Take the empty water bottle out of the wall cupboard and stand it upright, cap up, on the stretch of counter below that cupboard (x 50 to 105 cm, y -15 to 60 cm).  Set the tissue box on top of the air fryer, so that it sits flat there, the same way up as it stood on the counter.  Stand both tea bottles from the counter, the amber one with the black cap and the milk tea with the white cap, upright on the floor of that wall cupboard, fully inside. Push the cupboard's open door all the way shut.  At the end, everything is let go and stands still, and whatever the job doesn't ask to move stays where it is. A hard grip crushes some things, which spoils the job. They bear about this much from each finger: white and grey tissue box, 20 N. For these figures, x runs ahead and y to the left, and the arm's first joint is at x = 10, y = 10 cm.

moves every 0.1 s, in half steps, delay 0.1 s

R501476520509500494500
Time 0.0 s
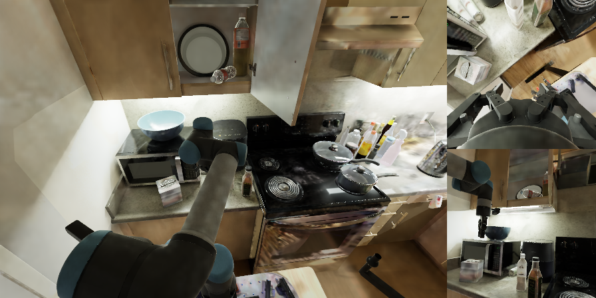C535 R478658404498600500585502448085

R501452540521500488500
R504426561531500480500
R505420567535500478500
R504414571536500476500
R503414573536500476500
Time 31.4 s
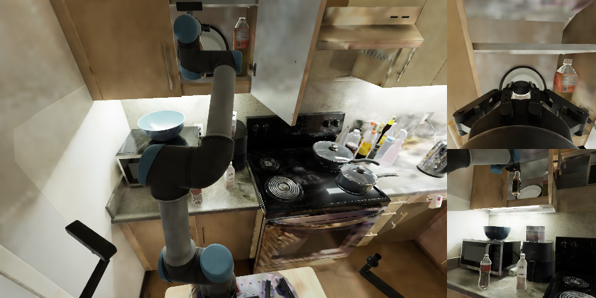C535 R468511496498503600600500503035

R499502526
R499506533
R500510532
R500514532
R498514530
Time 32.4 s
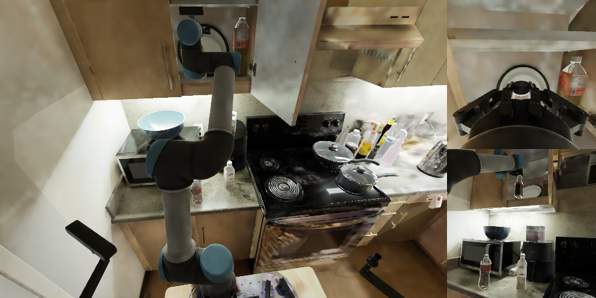C535 R468515507498503600600500503035

R498514530
R501514530
R499514529
R501514527
R499514526
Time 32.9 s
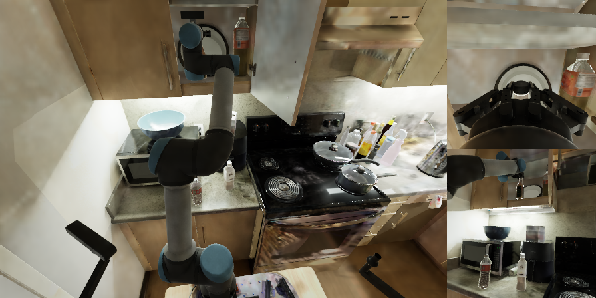C535 R467518513497504600600500503035

R498514523
R499514519
R499510512500500500526
R500504507500500500526
R501504506500500500526
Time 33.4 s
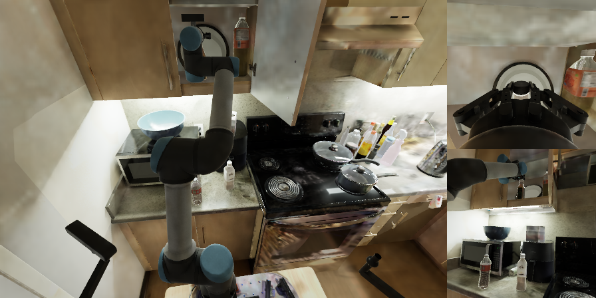C535 R467520516497503600600500503039

R501504506500500500519
R502492487497500500508
R501476464
R502458438
R503450426
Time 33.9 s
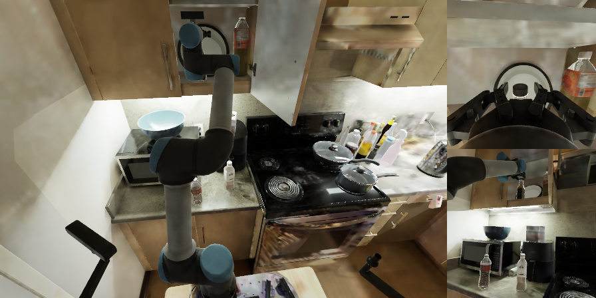C535 R467517512497504600600500503061

R503452429
R503458436
R504476463
R503492485
R502502501
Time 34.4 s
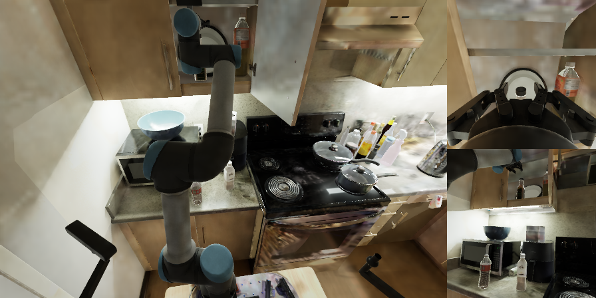C535 R467508499497504600600500503061

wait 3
R504504501503500500500
R512508501506500499500
R522512500508502499500
R534518497513502499500
R543526494517504497500
